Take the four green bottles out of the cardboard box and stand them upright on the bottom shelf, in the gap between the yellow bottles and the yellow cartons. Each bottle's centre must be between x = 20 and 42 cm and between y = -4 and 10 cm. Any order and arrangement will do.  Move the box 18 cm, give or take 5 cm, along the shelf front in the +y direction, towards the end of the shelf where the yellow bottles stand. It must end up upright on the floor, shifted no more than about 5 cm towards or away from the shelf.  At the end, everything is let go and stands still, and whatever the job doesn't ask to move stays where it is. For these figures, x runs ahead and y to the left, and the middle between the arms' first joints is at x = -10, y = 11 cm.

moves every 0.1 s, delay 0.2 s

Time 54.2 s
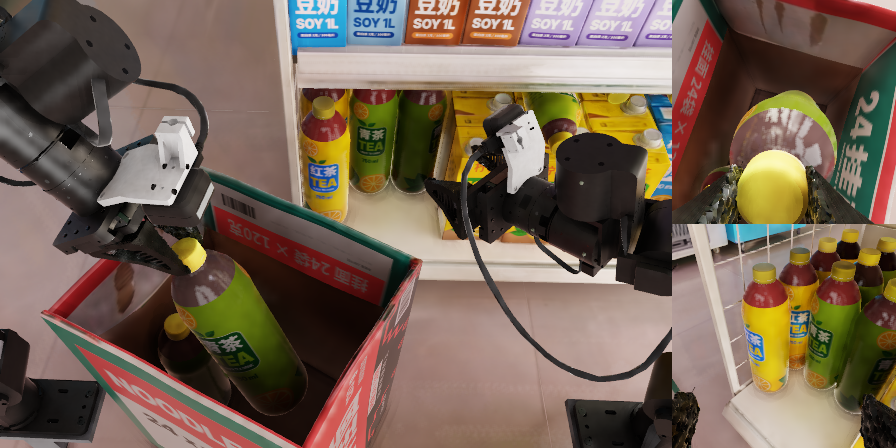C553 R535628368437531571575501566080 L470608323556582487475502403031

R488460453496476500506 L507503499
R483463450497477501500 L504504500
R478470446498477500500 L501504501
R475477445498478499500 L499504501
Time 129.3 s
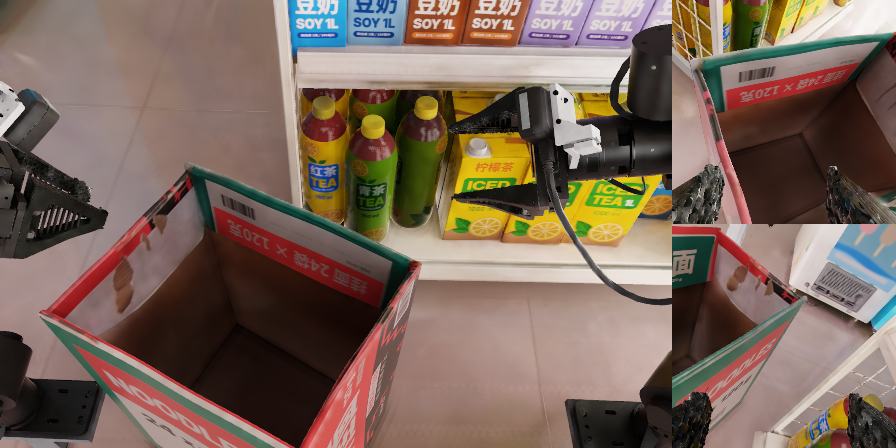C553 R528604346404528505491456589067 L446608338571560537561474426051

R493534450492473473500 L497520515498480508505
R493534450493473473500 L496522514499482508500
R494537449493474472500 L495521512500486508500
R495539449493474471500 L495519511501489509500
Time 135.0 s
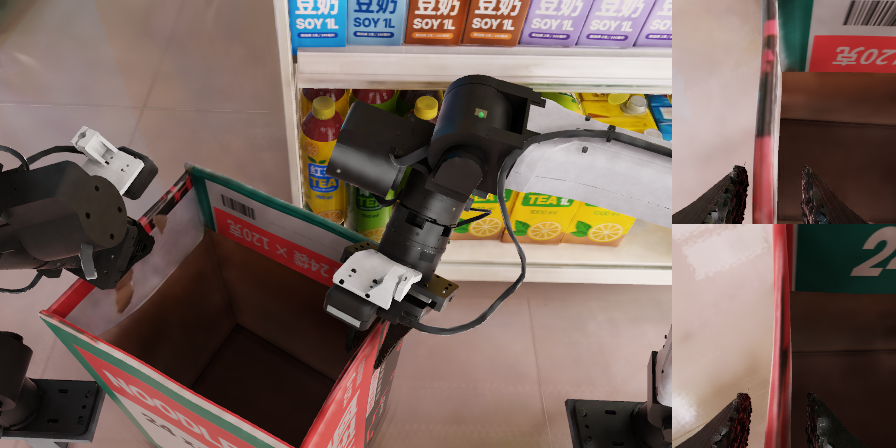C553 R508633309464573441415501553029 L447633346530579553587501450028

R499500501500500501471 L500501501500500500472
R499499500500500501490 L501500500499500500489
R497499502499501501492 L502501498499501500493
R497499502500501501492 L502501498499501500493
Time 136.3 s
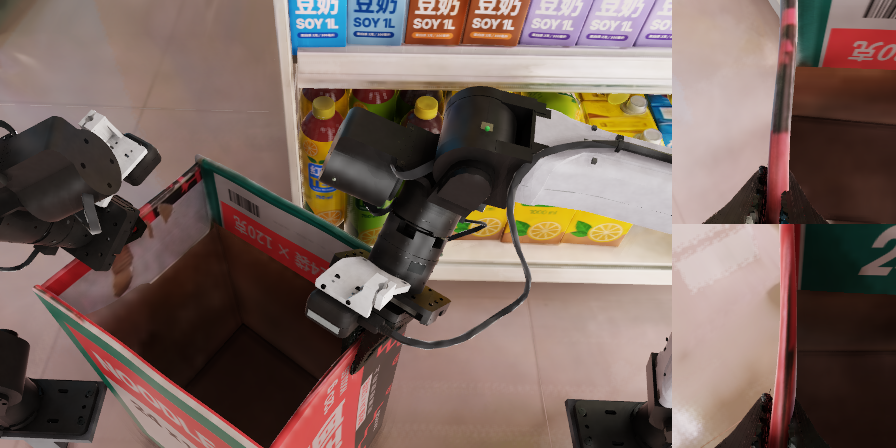C553 R503630305458572444423504563009 L447631351534582547580501441007

R474489490503519503492 L512485518505520496493
R472491491503519503492 L512486518505520495493
R470490493502520503492 L511487519505520495493
R467492494501520503492 L510489518505520495493
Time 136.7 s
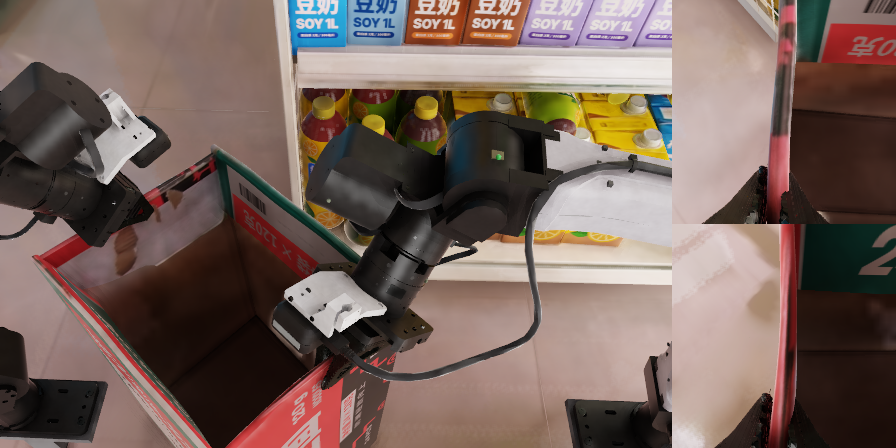C553 R496629301450573454435503576009 L448630356541583538568500427007

R464492496501520503492 L508490518505520496493
R463492496502520503492 L507489517505519496493
R463491497502520502492 L508488516505519495493
R463491498502520502492 L508488515505519495493
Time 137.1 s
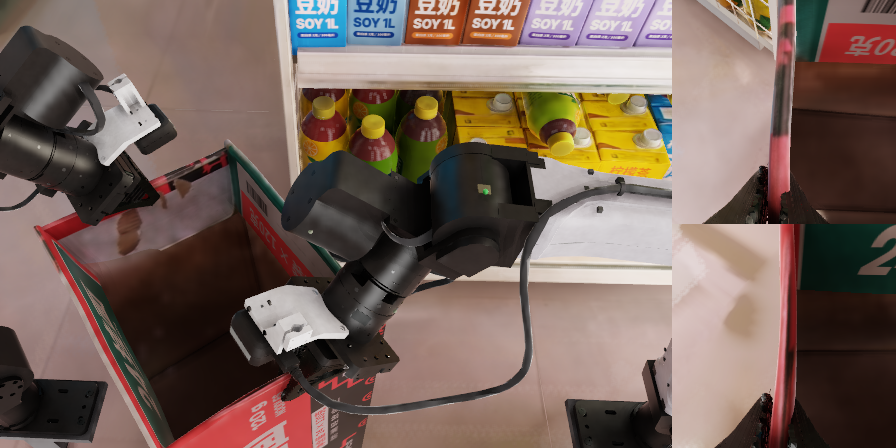C553 R486630299442573464449503586009 L449631361548583530554499416007

R463491500502518502492 L506487514504518495493
R464492502503517503492 L504486513504516496493
R466492503503515503492 L502485511504514496493
R469493503503513502492 L501485508504512496493
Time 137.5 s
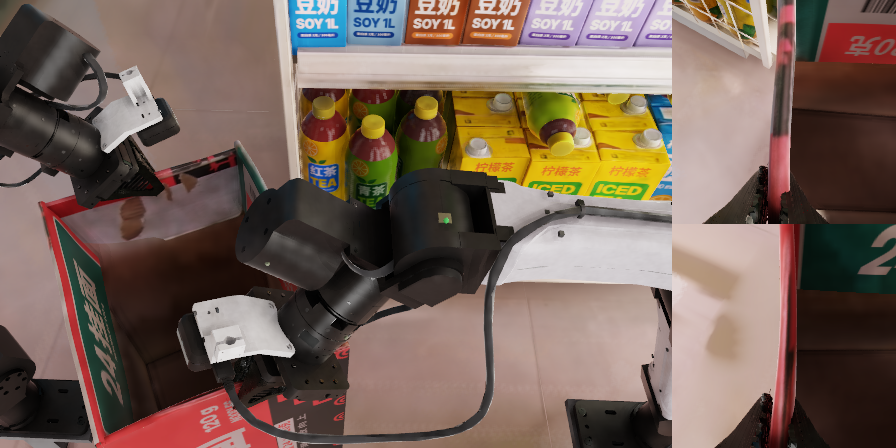C553 R476630298438574474464504593009 L450632366553582521539498408007

R473492503503511502492 L500485506504510496493
R477492504503510503492 L500485505503509496493
R482495505503508503492 L501488505503507496493
R485497505503506503492 L501490504503505495493
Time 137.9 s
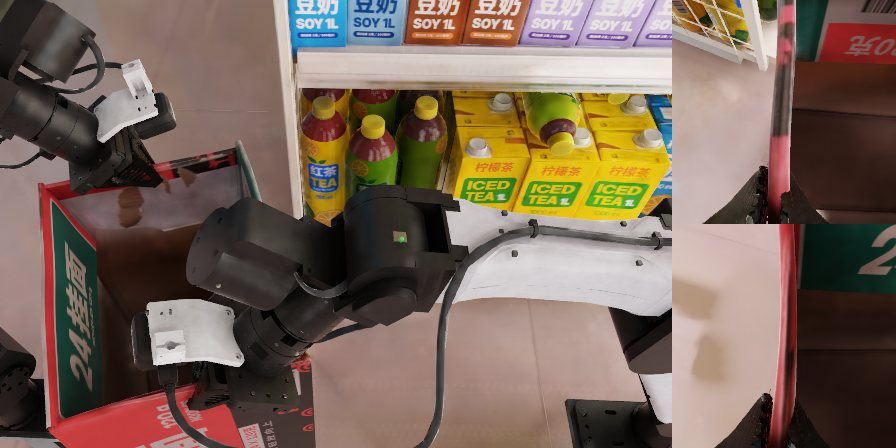C553 R467631298436574481475503597009 L449633368555582515529498404007

R490496504503505502492 L501489501503504495493
R492497503503504502492 L502491499502503495493
R494498502502503502492 L502494498501502495493
R496497501501503502492 L503494497501502495493
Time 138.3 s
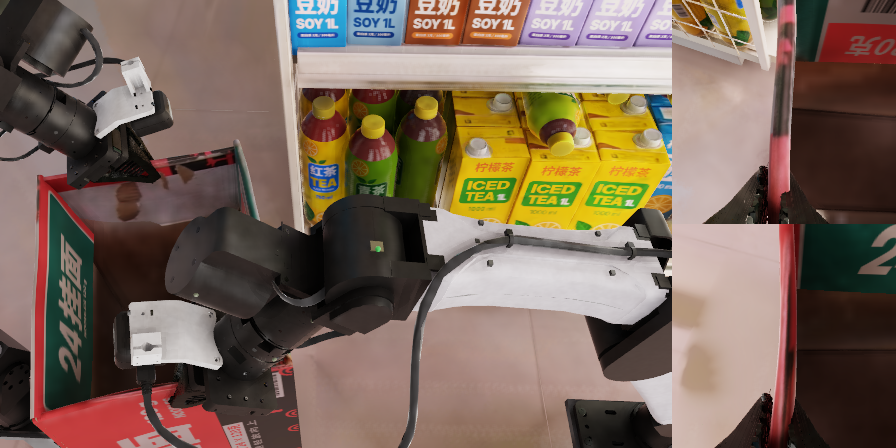C553 R464632299435574484478502598009 L448633370555582515526500403007

R497499501502502502492 L503496497501501495493
R497502501502502502492 L503499497501501495493
R497502501502502502492 L503499497501501495493
R496504501502502502492 L503500497500501496493
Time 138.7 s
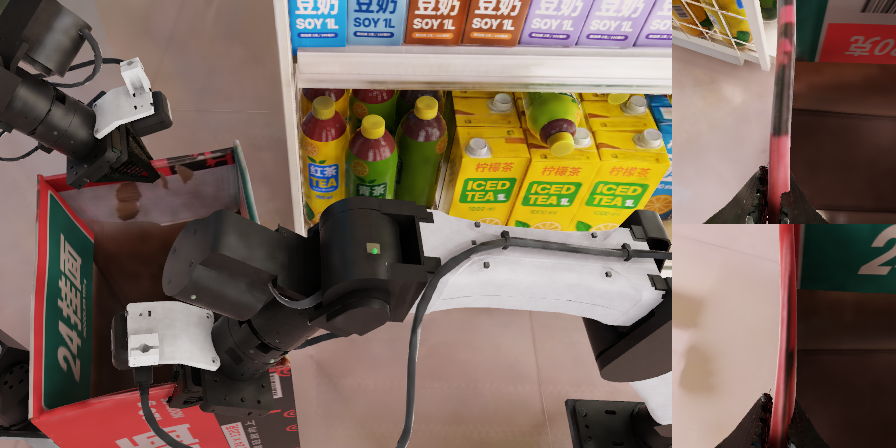C553 R464633299435574484478502598009 L448633370556581515525500403007

R495504501502502502492 L502502497
R495505501502502502492 L501503497
R495506501502502502492 L501504497
R495506501 L500504497
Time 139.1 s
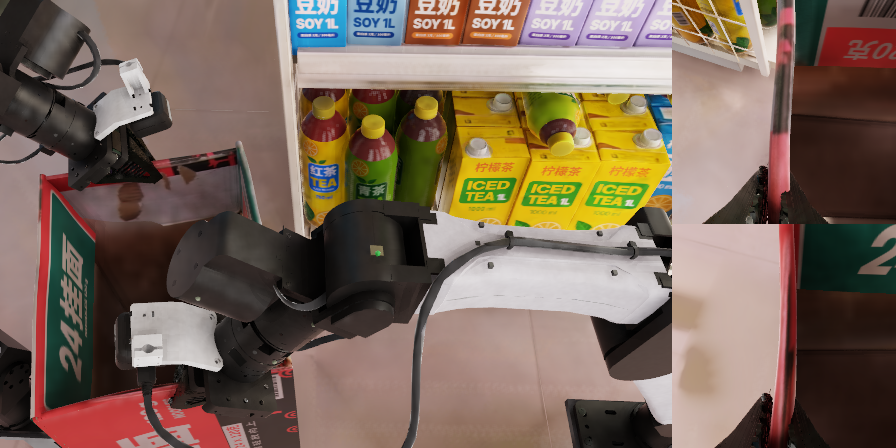C553 R464633299434574485479502598009 L448633370558580515525500403007

R495506502 L499503497
R495506502 L499503497
R495506502 L499503497
R495506502 L499503497
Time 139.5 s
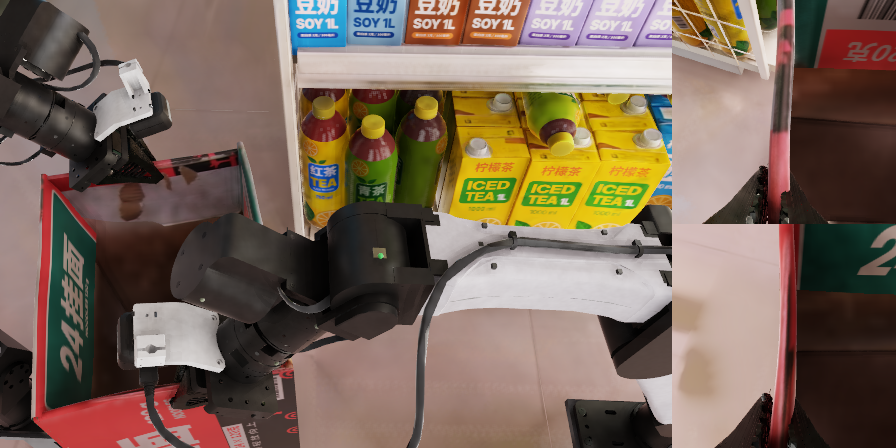C553 R464633299434573485479501598009 L449633370559579515524500403007

R495506501 L499503497
R495506502 L499503497
R495506502 L499503497
R495506502 L499503497
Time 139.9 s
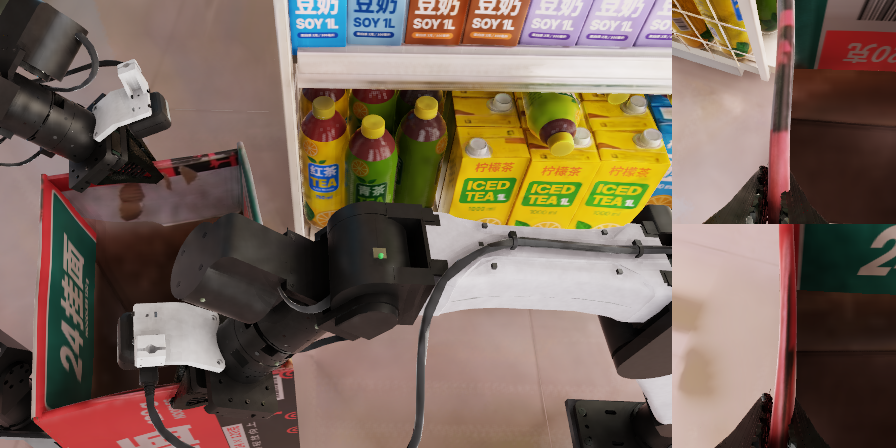C553 R464633299434573485479501598009 L449633370560579515524500403007

R495506502 L499503497
R495506502 L499503497
R495506502 L499503497
R495506502 L499503497
R495504502502501500520 L499502497499500501521
R495503502502501500520 L499500497499500501521
R495501502502501500540 L499498497499500501540
R495497502502501501531 L500492499500500500531
R499488503502501505519 L498481498501500498519
R504480504501501508500 L496471498501500497500
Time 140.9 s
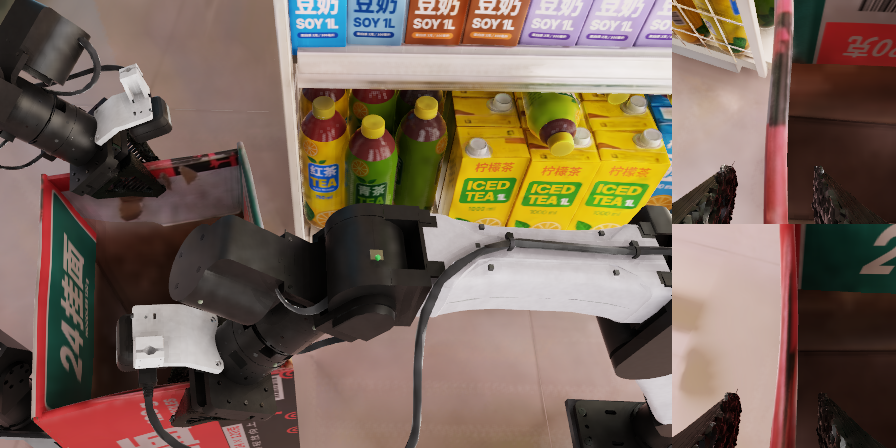C553 R463634299434573484479502598054 L448635369559580514524499403054

R512467507499501515500 L492458499502498495500
R519456509498501519500 L490452499503498493500
R527451514496501522500 L487462498502494493507
R527447520495502525500 L486474498502491494507
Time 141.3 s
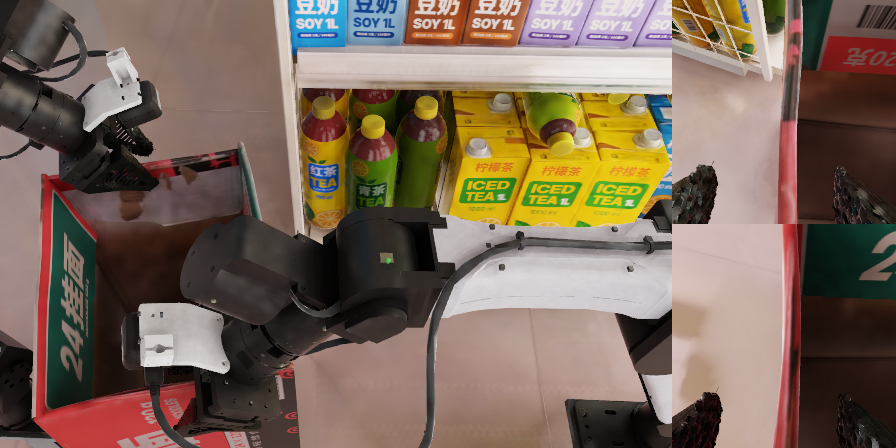C553 R467632299430569483478503598058 L446626371561577518528500404057

R522448523496502525500 L487482498501490495500
R524451524497504522507 L487481498502488494506
R527455522499504520507 L485483500502486494506
R532461521499504517500 L485485503502485494500
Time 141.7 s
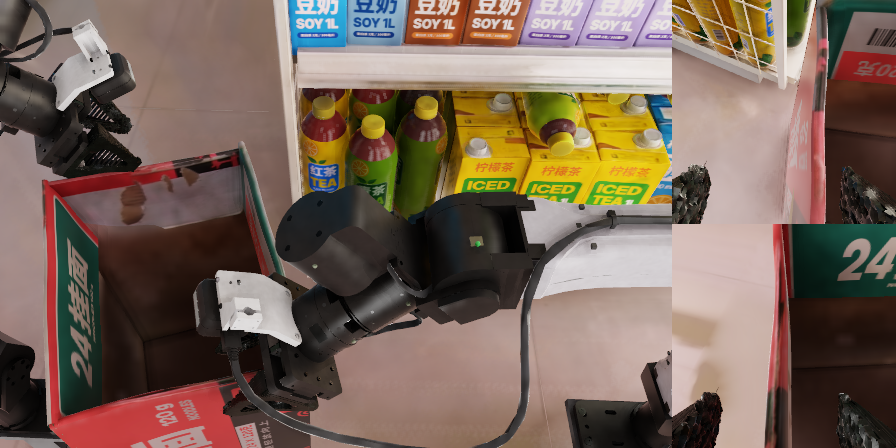C553 R477625303420557480479505598061 L442622372562574525537500407066

R536463522500505515500 L486485505503485495500
R537464524501506513500 L487484508505486495500
R539468523502506511500 L487484509505486495500
R540473523503507508506 L488485509505487496506
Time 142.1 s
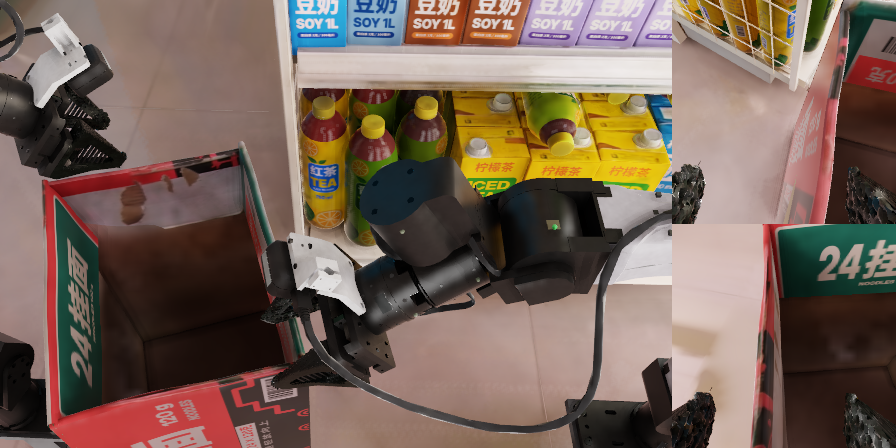C553 R488621307416551481481506598064 L438620372561573531547498412069

R541478523503507505506 L491485508505489496506
R543483523503508503500 L493486507506491497500
R546490523504508500500 L494487506506493498500
R548495522504508497500 L496487505505495498500
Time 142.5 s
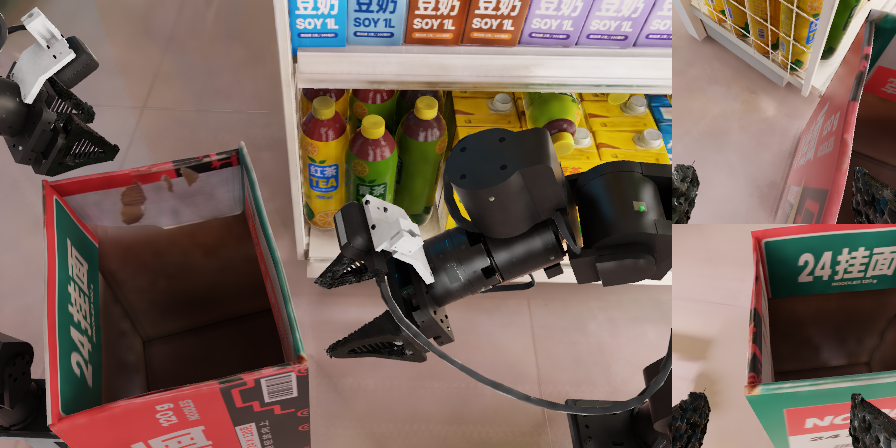C553 R501615314412545486487504599069 L435619374560571538557497418074

R548496522504507496500 L497487505505496498500
R535499517504506497500 L497488505505497499500
R533502514504505496505 L498488504505497499500
R530503511505504496505 L498488504505498499500
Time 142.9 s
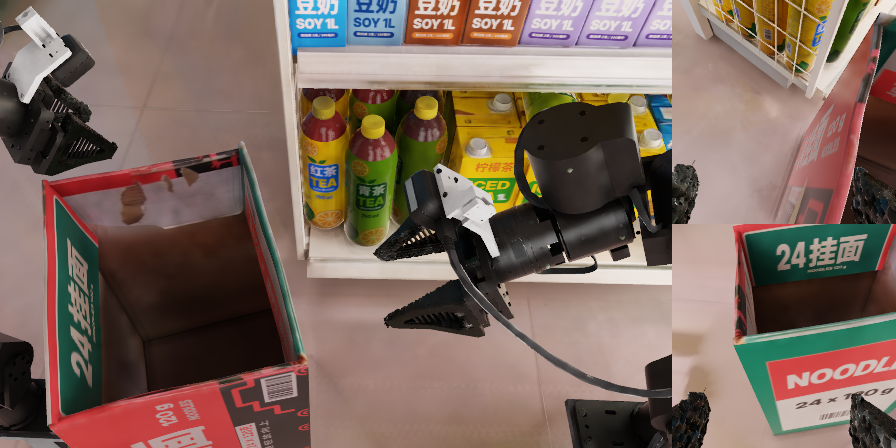C553 R513612318411545492494505600069 L434619374559570540558497419074

R530502513505504496500 L498488503505498499500
R528499512506503497500 L499489502504499499500
R525499510506502498500 L499490501504499499500
R519500508505502498500 L500492501503499499500
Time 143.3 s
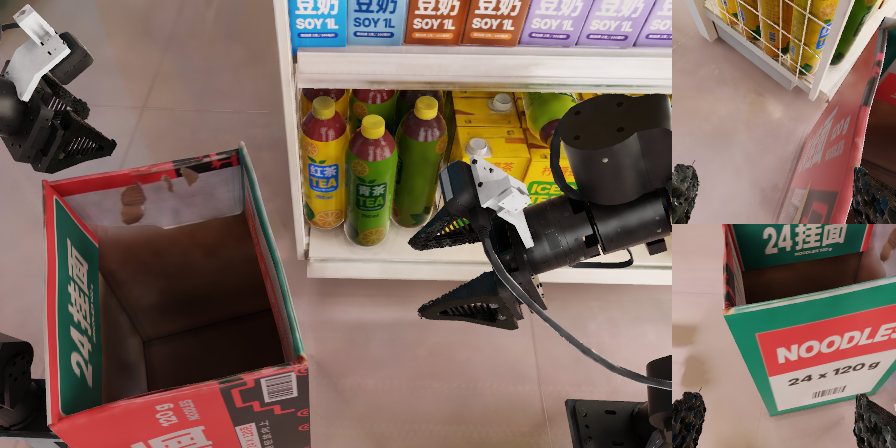C553 R521613321413548496498505600073 L434618375559569542560498420074

R517500507505501498500 L500496501
R516499506505501499500
R517498507505502499500
R518497506506502499500
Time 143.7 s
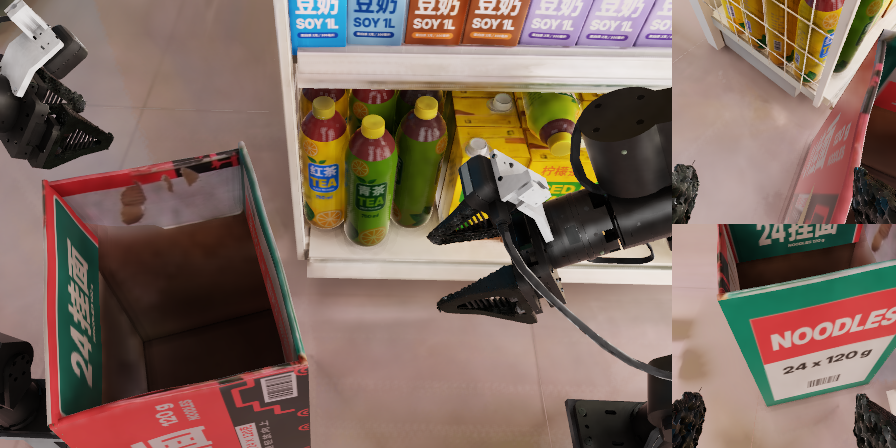C553 R524614323414550497500505600073 L433616375559568544561500420074

R518497507506502499500
R515498506506501499500
R512497506505501500500
R509497504505501500500
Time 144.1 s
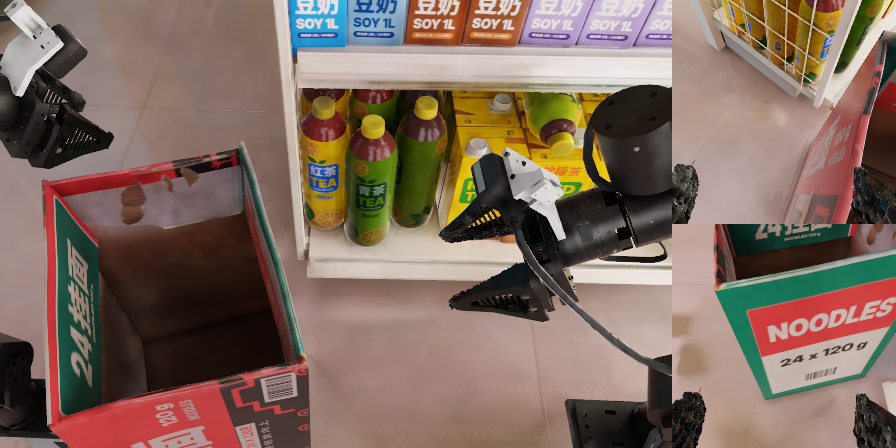C553 R527614324414551499501505600073 L433616375559568545561500420074

R508497504505501500500
R508497503505501500500
R508497503505501500500
R507496504505501500500
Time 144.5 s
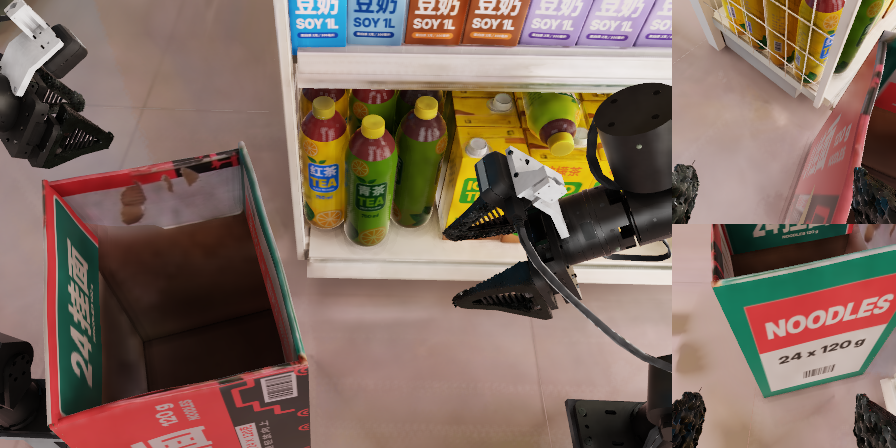C553 R528614324414551499501504600073 L433616375559568545561500420074

R505497504504501500500
R502498505503502500500
R501497504
R500496503
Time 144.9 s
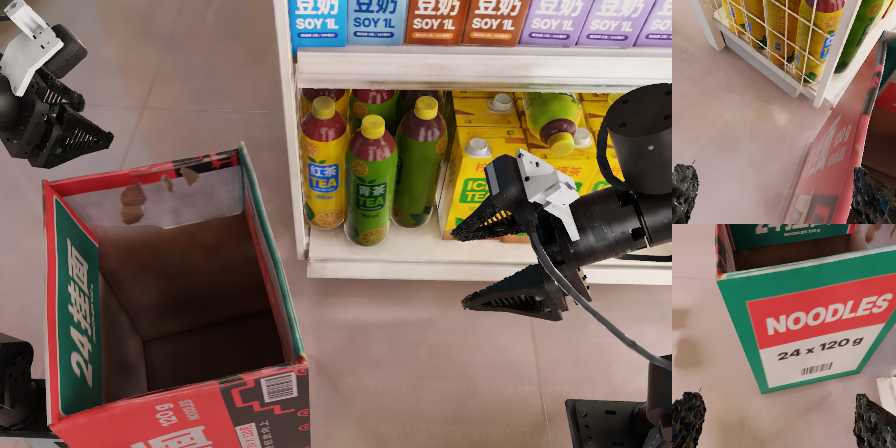C553 R529614323414552499500502600073 L433616375559568545561500420074

R500496502
R500496501
R500496500
R500496500
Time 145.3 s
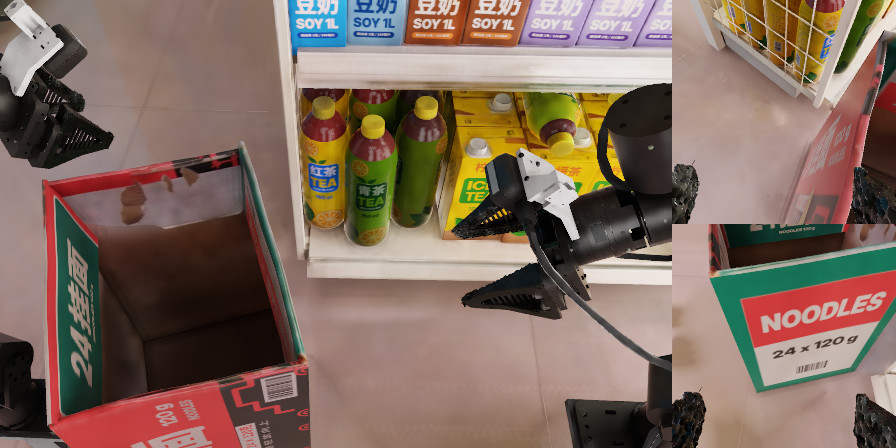C553 R530614324415552501501501600073 L433616375559568545561500420074

R500496500
R499497500
hold
hold
hold
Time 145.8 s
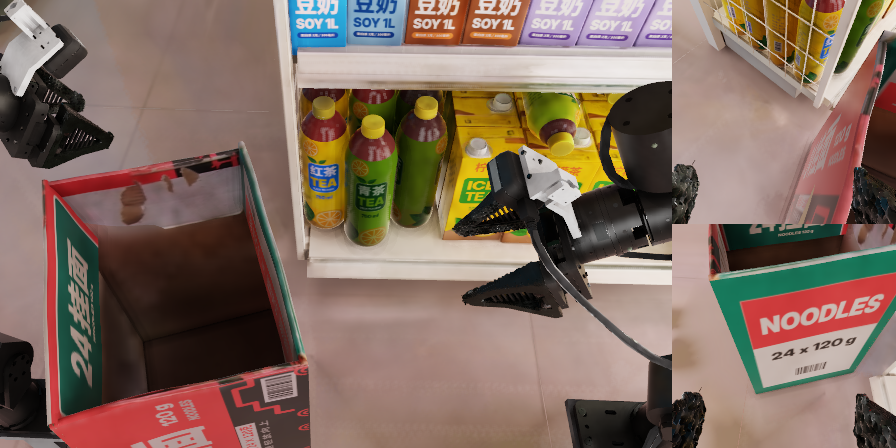C553 R530613324414551501501500600073 L433616375559568545561500420074

R497509502499499501500
R495519504499498502500
R491533506500497502500
R487542504499494503500
R484538503500493505500
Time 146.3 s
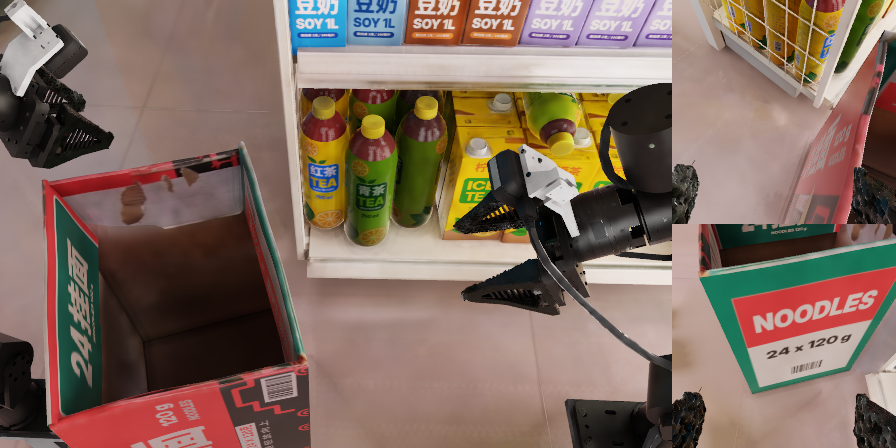C553 R530618327415552503504501600073 L433616375559568544561500420074

R483535503500492507500
R482532503501492509500
R482533503501491510500
R486521500501492509500
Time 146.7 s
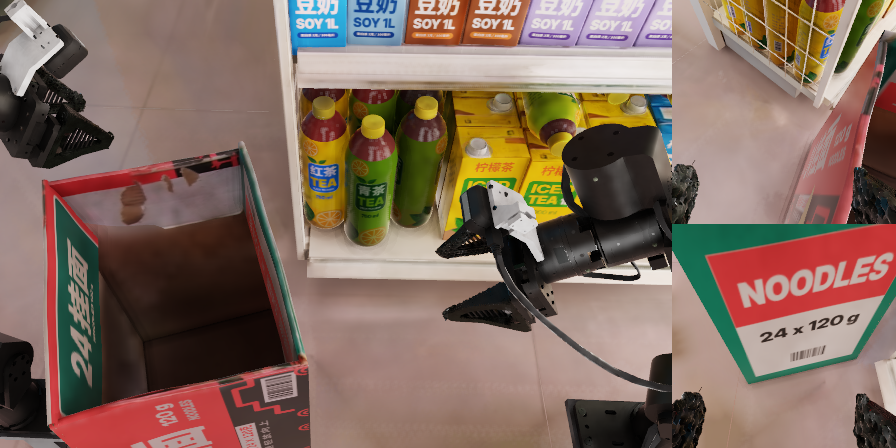C553 R527633330415553500502502600073 L433616375559568544561500420074

R485521500501492509500
R483526501501492508500
R483541503500492507500
R487532501500493505500
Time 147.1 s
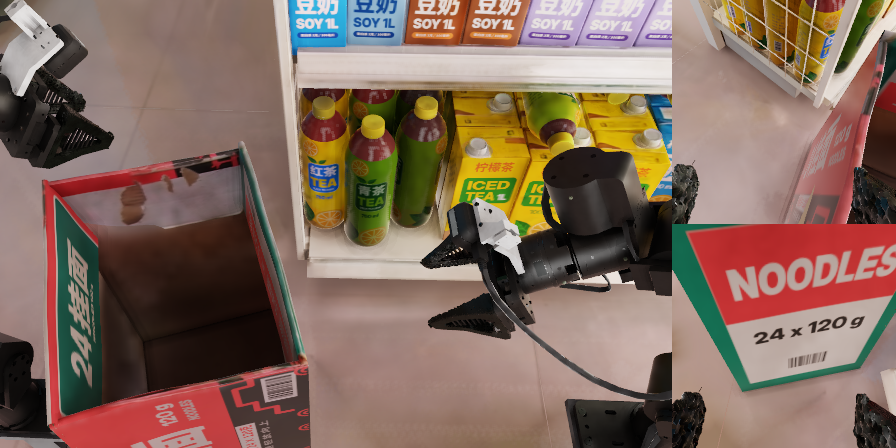C553 R525640331412548498499502600073 L433616375559568544561500420074

R486527500501492507500
R484525501502492509500
R484539502501492507500
R489531499500493505500
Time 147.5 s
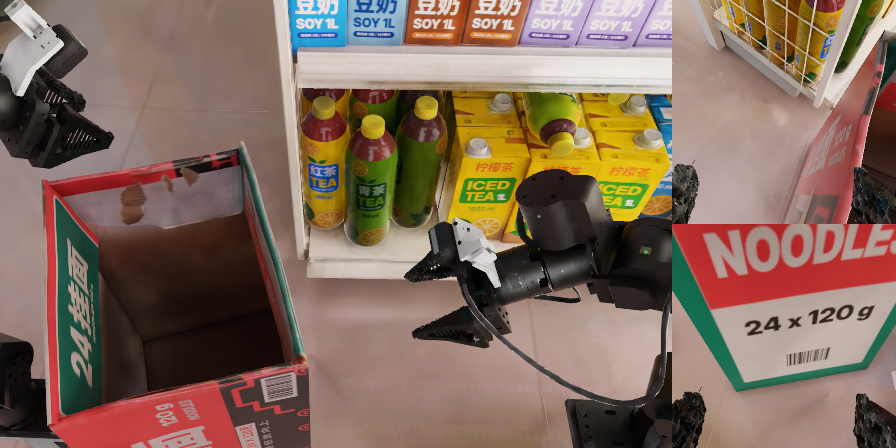C553 R522651334412546495496502600073 L433616375559568544561500420074

R488526499501493507500
R487525500502492509500
R486538501501492508500
R492530498500493506500
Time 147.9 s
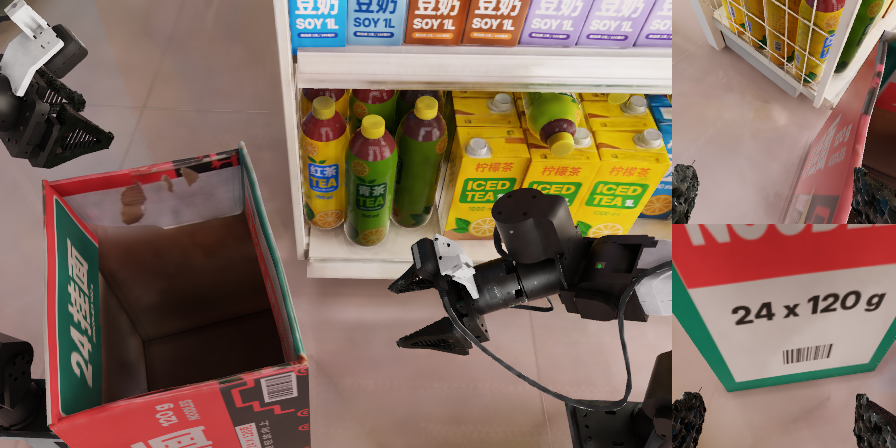C553 R518661336411545492493503600073 L433616375559568544561500421074

R490524497501493508500
R487522498502492510500
R486536499501492508500
R493529496501493506500
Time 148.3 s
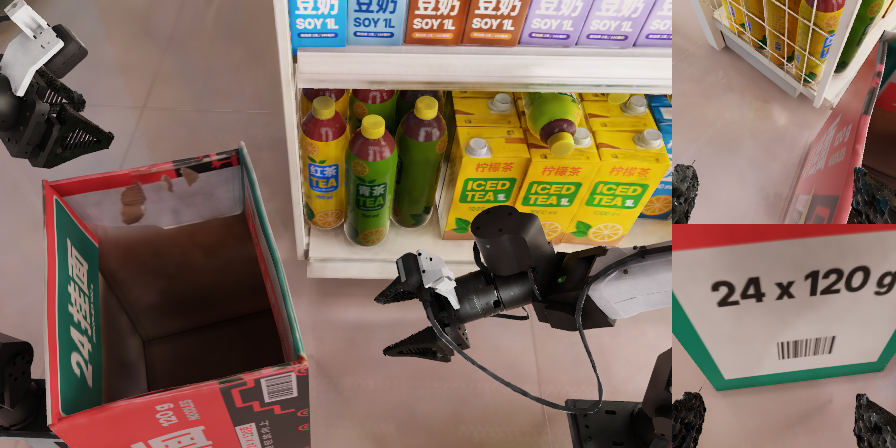C553 R514673339410542489489503599073 L433616375559568544561500421074

R492523495502493508500
R488521495502493509500
R486534496501493507500
R490523496501494506500
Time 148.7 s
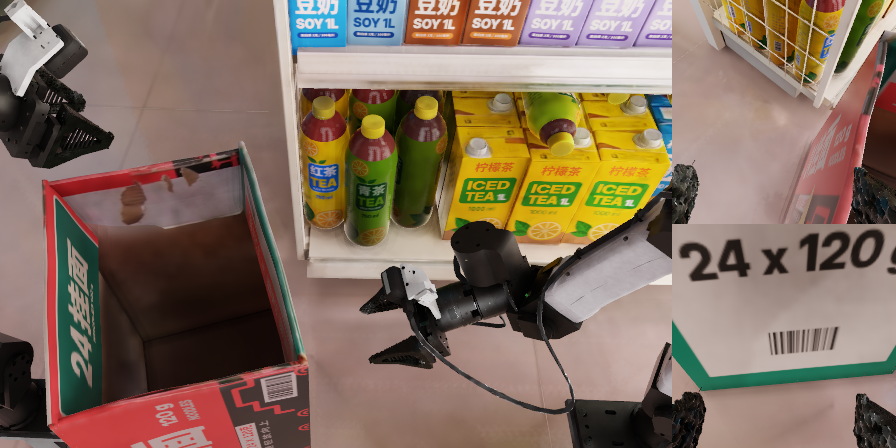C553 R511684340409540487487503599073 L433616375559568544561500421074

R484515496502494509500
R480515495502493510500
R478528494501493508500
R487523491499494505500
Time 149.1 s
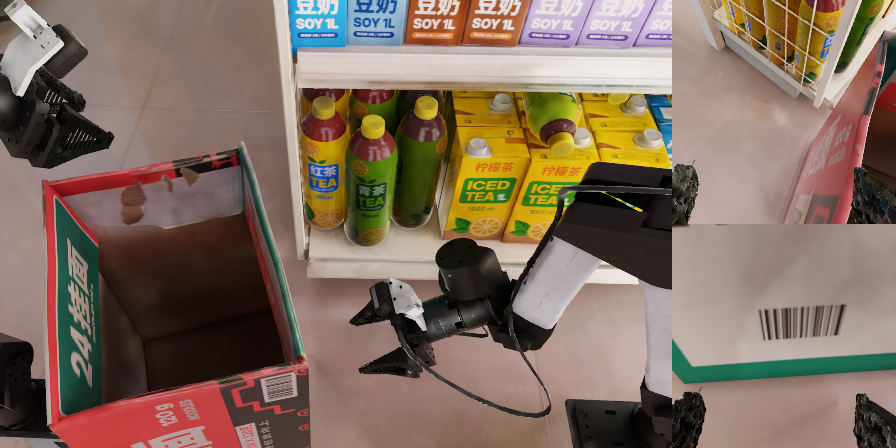C553 R506695342409538485485502599073 L433616375559568544561500421074

R486516487499494505500
R485511485499494505500
R484516484498494504500
R490519484497495502500
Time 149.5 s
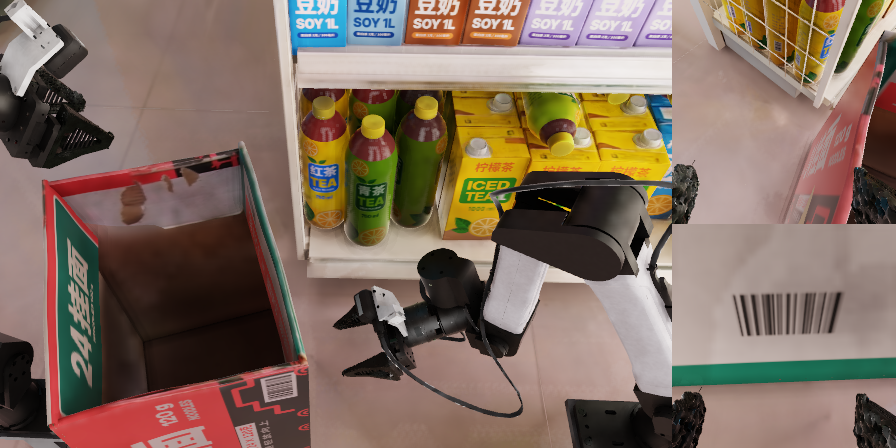C553 R500702344408535484482499598073 L433616375559568544561500421074

R494518486497496501500
R497513487497497500500
R497511487497497500500
R498512487497497500500
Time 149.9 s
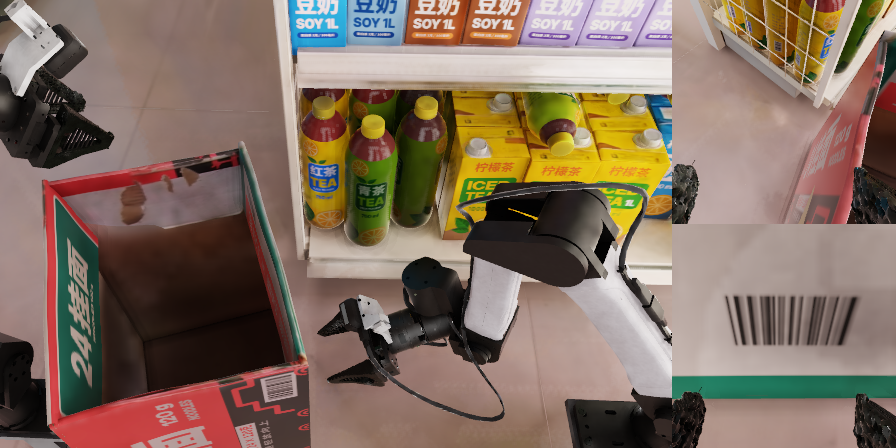C553 R496706343407533482480498598073 L433616375559568544561500421074

R498514488497498499500
R498516487496498498500
R498515488497498499500
R499514489497499499500
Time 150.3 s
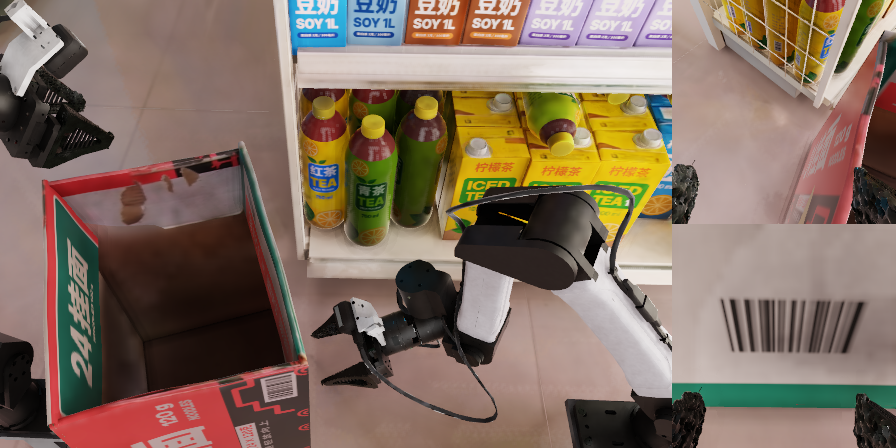C553 R494707342407532481479498598073 L433616375559568544561500421074

R502513490497499498500
R504511490497499498500
R504509490497499498500
R505510490497499498500
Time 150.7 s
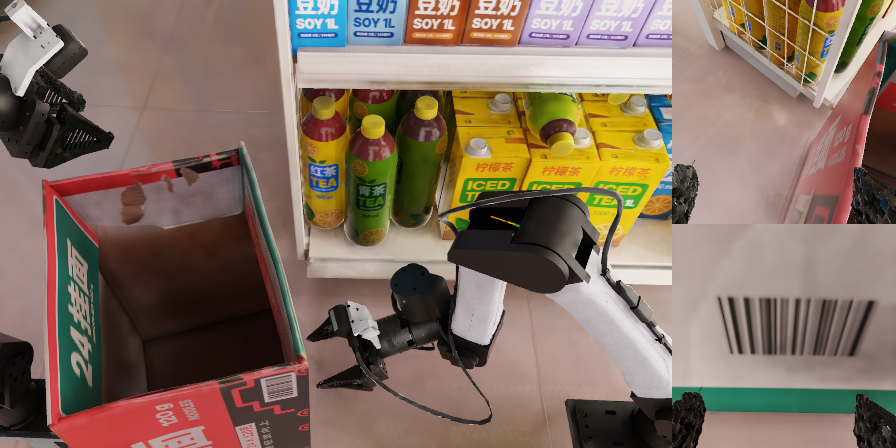C553 R493708342407531480478498598073 L433616375559568544561500421074

R505510490497499498500
R505509491497499498500
R504507494
R504503497
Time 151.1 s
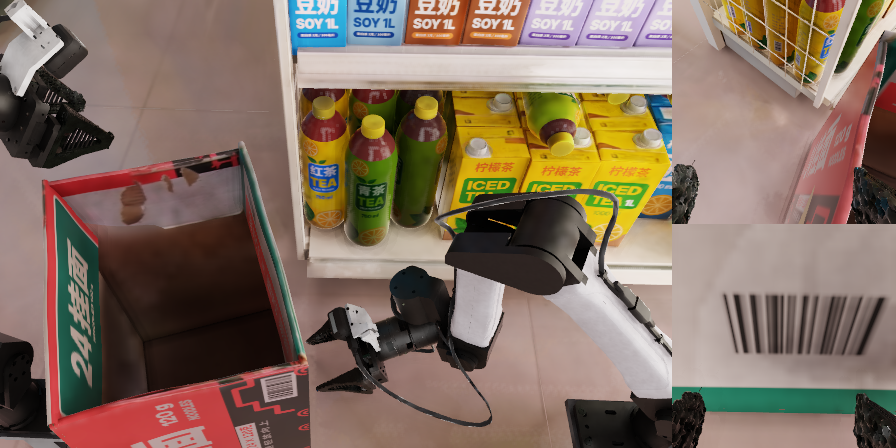C553 R493710340408532479478500597073 L433616375559568544561500421074

R503502498
R503502498
R502502499
R501501499
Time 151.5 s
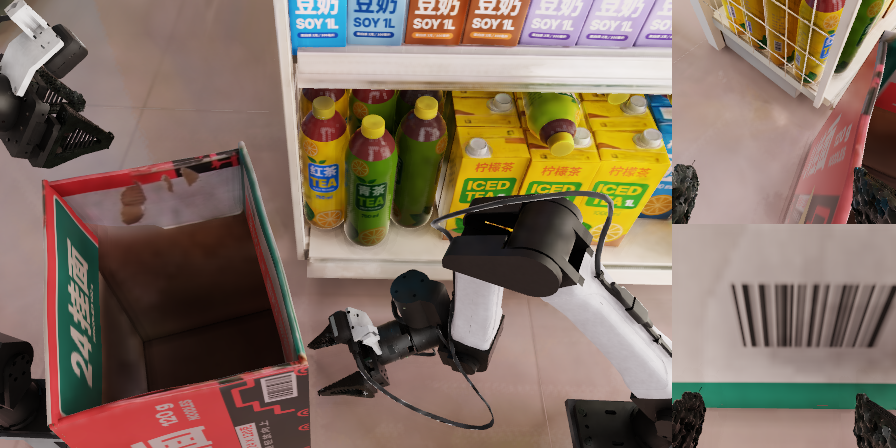C553 R493710339408532479478501598073 L433616375559568544561500421074

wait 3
R493500497
R486500495
R486500496
R482500499
R484502502
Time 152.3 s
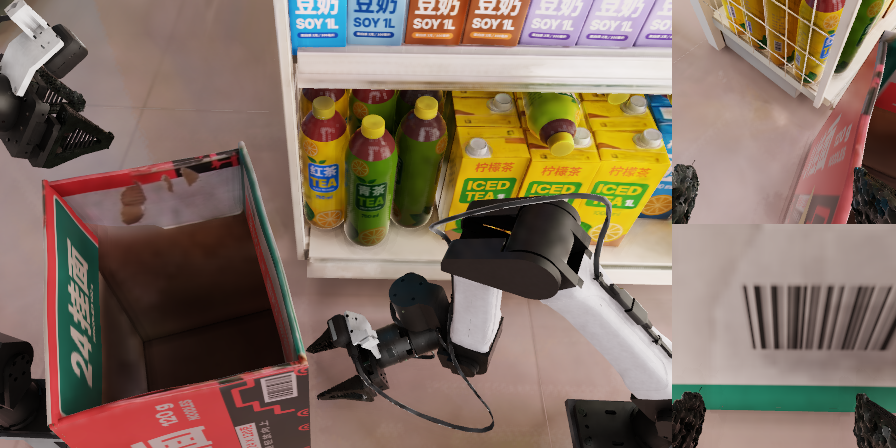C553 R492710337408532477476501597073 L433616375559568544561500421074

R485504503500502498500
R488506501499502497500
R489506501499502497500
R489506502499502497500
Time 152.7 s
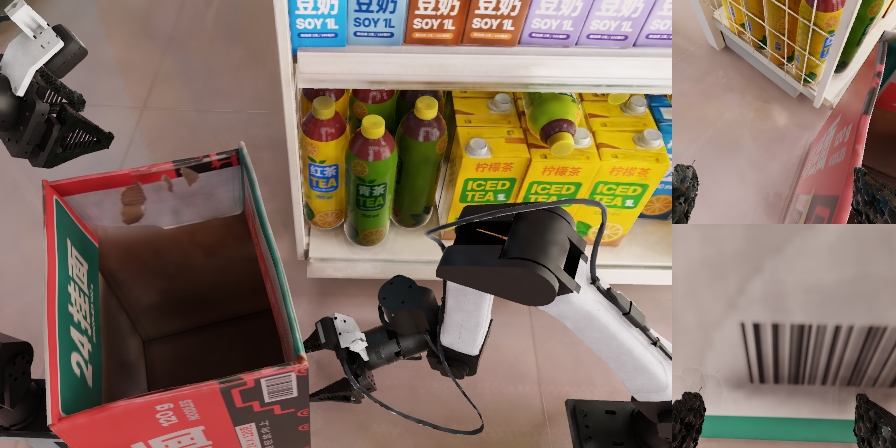C553 R487709337407530477476499597073 L433616375559568545561500421074

R488505502499502497500
R489505502499502497500
R488505501499502497500
R490504501499501497500
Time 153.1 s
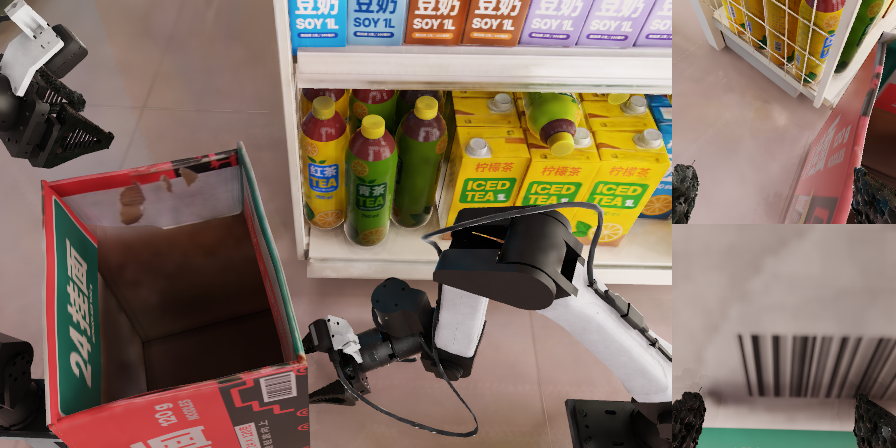C553 R485710336407530478477499597073 L433616375559568545561500421074

R492504501
R494503502
R494503502
R494503502
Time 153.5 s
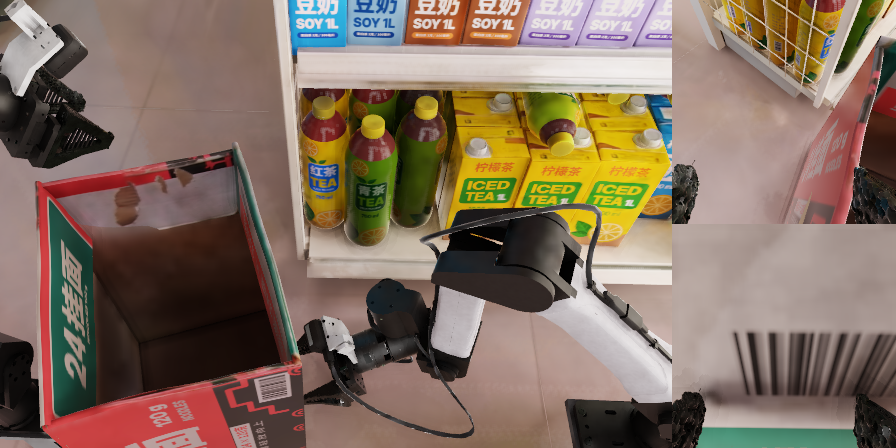C553 R484710336408531478477500597073 L433616375559568545561500421075

R495502502
R497501501
hold
hold
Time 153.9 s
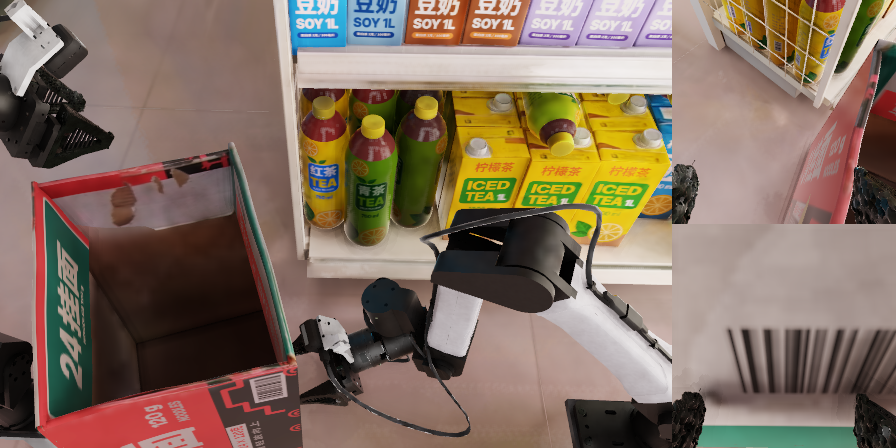C553 R483711336408532478477501597073 L433616375559568545561500421075

hold
hold
hold
R511498504
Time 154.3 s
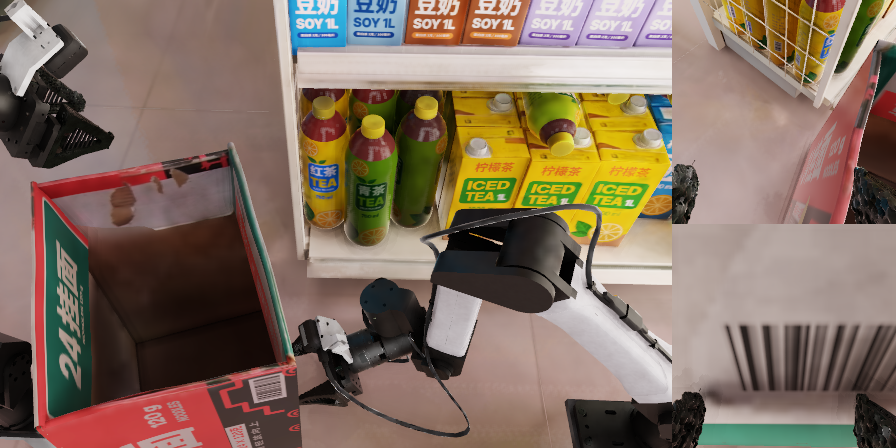C553 R483711336408533478477502597073 L433616375559568545561500421075

R522497507
R534490509
R540479512
R531467513503499507500
R527451512505497510500
R530446510506495511500
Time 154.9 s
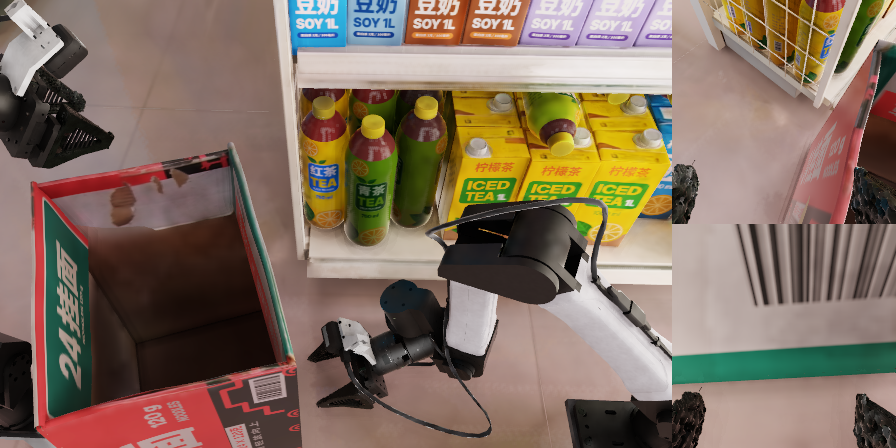C553 R494715338411540479481508598073 L433616375559568545561500421075

R530451507505495509500
R525460506505495508500
R516476499503494505500
R512487495502494503500
